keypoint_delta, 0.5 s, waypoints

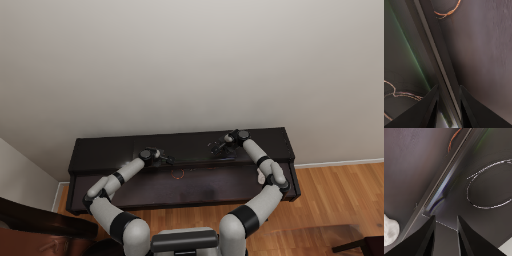R 186 1126 627, -2 100 0, -58 -1 82, 23. L -208 1178 573, 0 100 5, -24 5 -97, 23. Camera 1318, -1 82 57, 100 1 0

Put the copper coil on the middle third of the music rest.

R503496498504500497500500505 L555521453500503514499495523
